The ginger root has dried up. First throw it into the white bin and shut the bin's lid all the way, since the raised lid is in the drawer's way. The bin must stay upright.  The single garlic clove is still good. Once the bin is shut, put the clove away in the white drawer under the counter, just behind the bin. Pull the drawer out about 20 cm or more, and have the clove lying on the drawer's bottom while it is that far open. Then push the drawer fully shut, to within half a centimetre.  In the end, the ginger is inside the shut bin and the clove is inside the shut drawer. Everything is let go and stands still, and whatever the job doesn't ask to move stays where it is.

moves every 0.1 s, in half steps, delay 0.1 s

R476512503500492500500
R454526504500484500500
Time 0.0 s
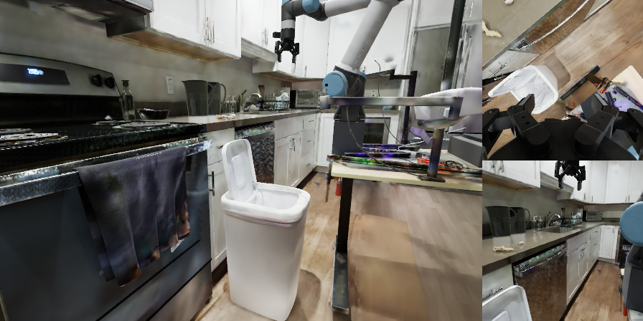C513 R560443602501600502591499542085

R410550509500470500500
R374570511500458500500
R343586513499448498500
R323598514497442499500
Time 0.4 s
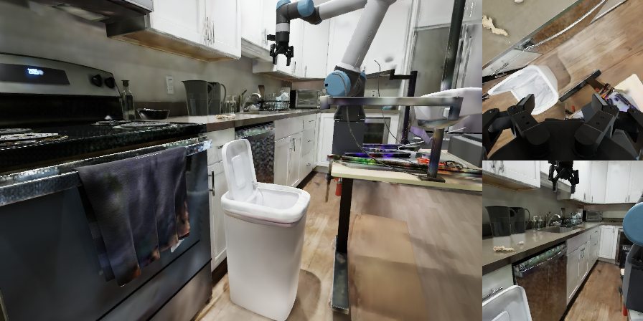C513 R551448603500600502586499551085

R309604515497438499500
R304610513497436499500
R299612514497436499500
R299614514499434498500
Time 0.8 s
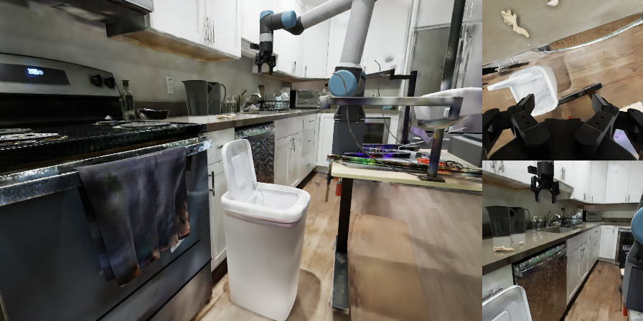C513 R529459605500600501571499571085

R299616514499434498500
R301618513499432498500
R304624513497428499500
R308628513497426499500
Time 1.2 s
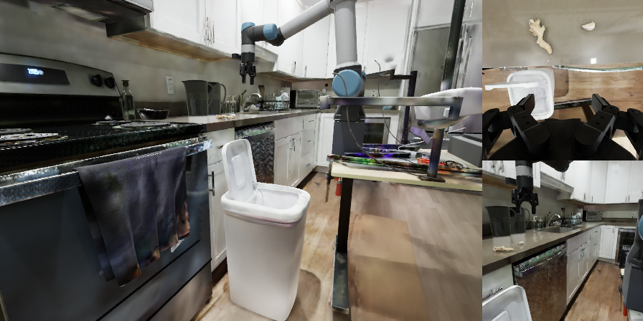C513 R505472608500600501549499587085

R328630511498434501486
R346630510498444501486
R379616507500456500479
R405604505499464498479
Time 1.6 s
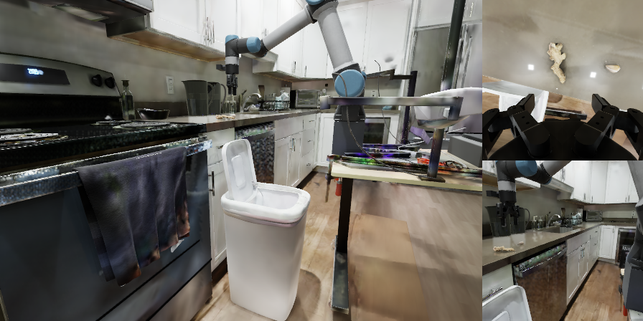C513 R482489610500600500520500598077

R439576503499476498487
R463550501499484498493
R481530499499490498500
R492518498
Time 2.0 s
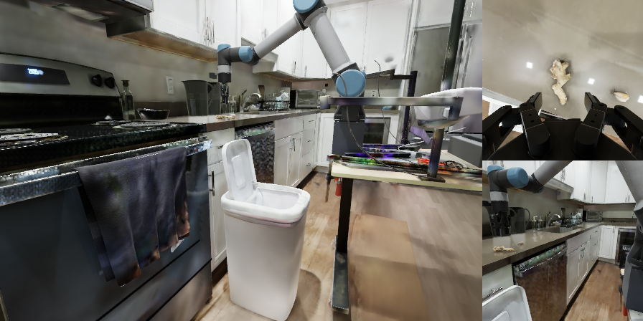C513 R475496610500600500511500599064

R496510498
R498508497
R501506497
R501504497
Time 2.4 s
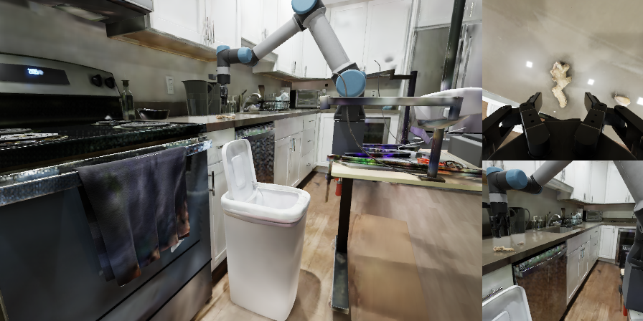C513 R474498610500600500509500600064

hold
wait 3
R495522499500496500500
R488546500500490500500
R487568498500490500500
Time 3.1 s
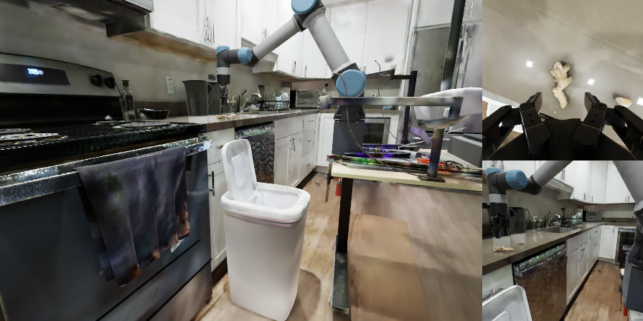C513 R474499610501600500508500600064

R487586498500492500500
R492582498
R495574499
R497560499
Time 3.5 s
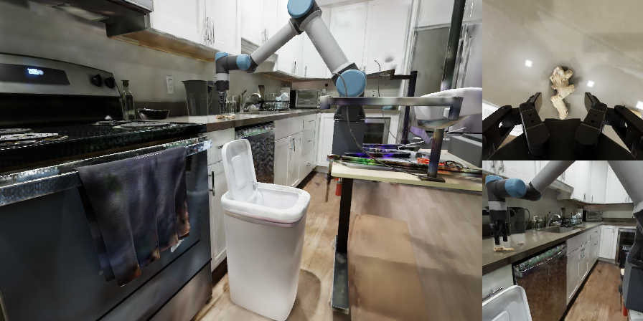C513 R472509610500600500505500600064

R500550500
R500536500
R500524500
R500514500
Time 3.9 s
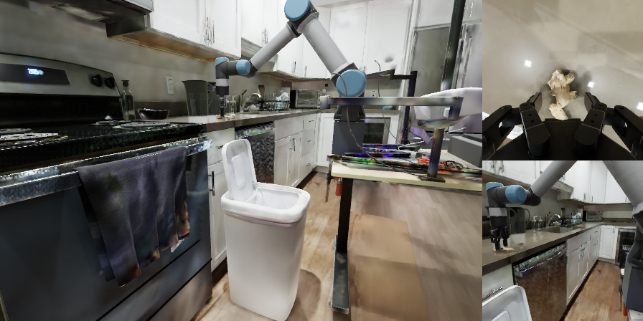C513 R472514610500600500505500600064

R502508499
R502504499
hold
hold
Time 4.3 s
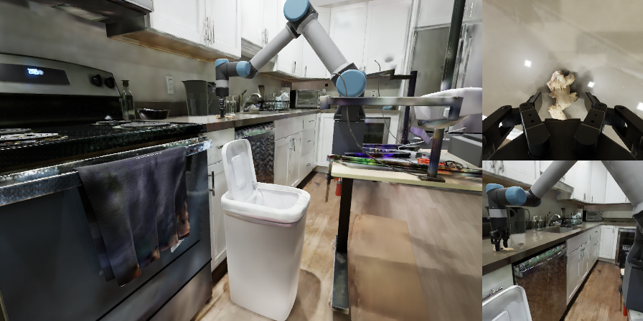C513 R472515610500600500505500600064

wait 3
R498496501500500500494
R497494499500500500494
R497494499500500500460
R497494499500500500460
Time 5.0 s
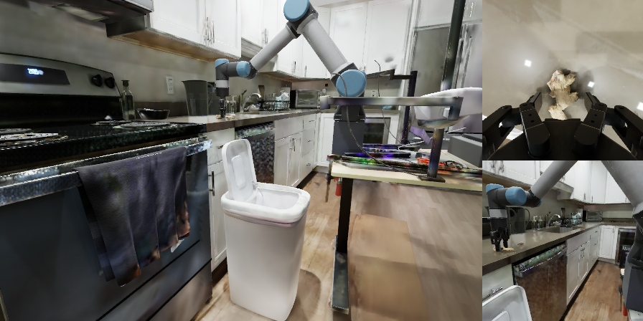C513 R472515610501600500505500600061

R498494501501500502460
R498494501501500502460
R498494501501500502460
R498494501500500500460
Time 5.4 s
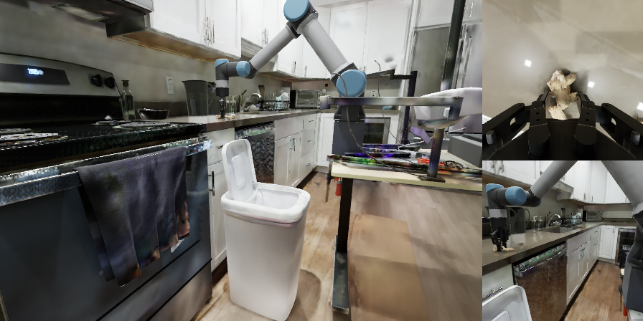C513 R472515610501600500505500600040

R500494500500500500460
R500496500500500500460
R500496500
hold
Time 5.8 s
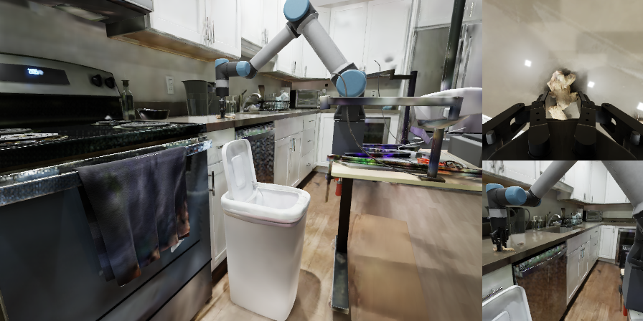C513 R472515610501600500505500600040

hold
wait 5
R500472500
R500444500
R513408478500506500490
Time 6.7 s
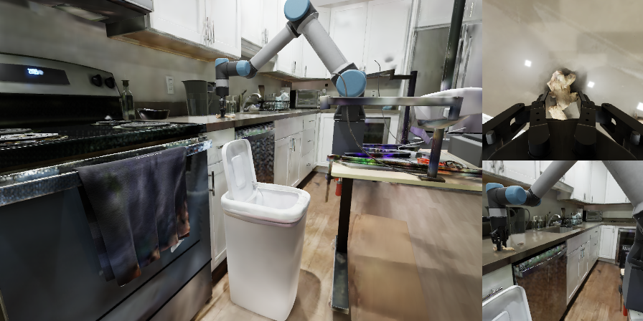C513 R472514610500600500505500600040

R526378457500514500490
R554404415500532500490
R580436376500548500490
R600478346500558500490
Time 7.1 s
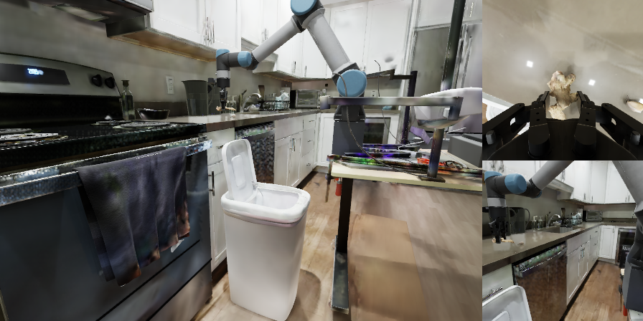C513 R475502605500600500511500599040

R613508329500566500490
R617526320500568500490
R620536318500570500490
R621540315500570500490
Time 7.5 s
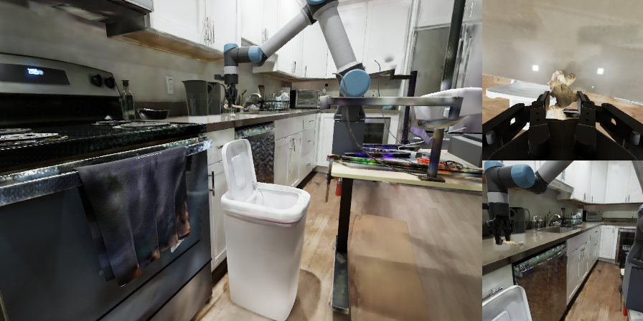C513 R487501585500600500536500593040

R621542315500570500490
R622548317500572500490
R621556320500574500490
R618574326500578500490
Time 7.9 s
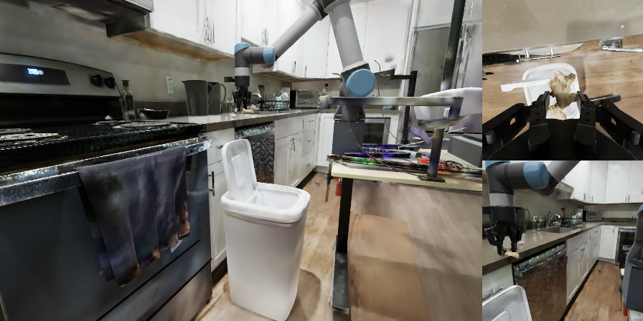C513 R503506560500600500564500577040

R617590332500580500490
R610616347500582500490
R603636360500584500490
R593662382500584500490
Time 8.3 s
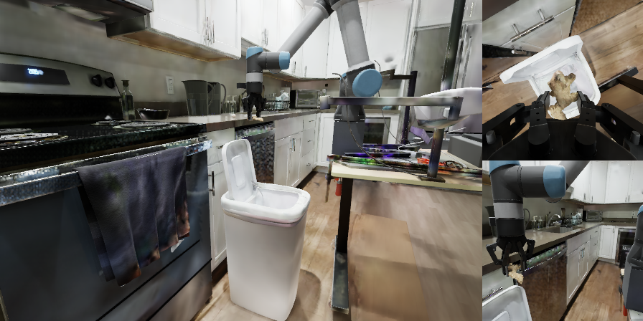C513 R515515543500600500584500555040

R585680399500584500490
R573698422500582500490
R562710440500580500490
R552718458500576500490
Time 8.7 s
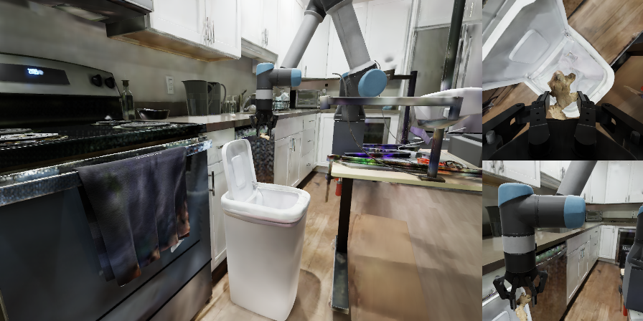C513 R524535530499600500597501523040

R547722470499574498490
R543726479499572498490
R541728483499572498490
R538720485499568498490
